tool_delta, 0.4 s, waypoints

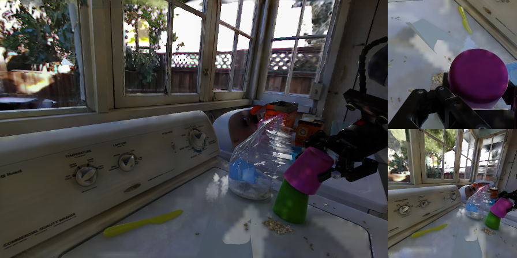R 277 178 392, -84 52 -14, -29 -21 93, 64. Camera 313, 2 26 97, 100 -7 0

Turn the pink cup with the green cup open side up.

R465504536516483515460
